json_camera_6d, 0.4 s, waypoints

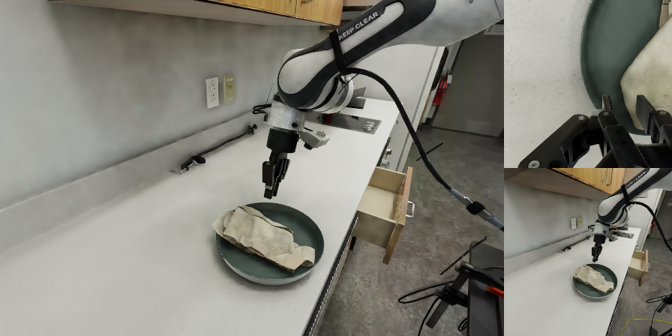R 51 64 649, -18 96 23, -44 13 -89, 30. Camera 633, 3 -88 -47
{"arm": {"position": [0.051, 0.064, 0.649], "rotation": [0.877, 0.263, -0.402, -0.444, 0.125, -0.887], "gripper": 0.030}}

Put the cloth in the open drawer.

{"arm": {"position": [0.041, 0.092, 0.658], "rotation": [0.802, 0.313, -0.508, -0.481, -0.164, -0.861], "gripper": 0.030}}
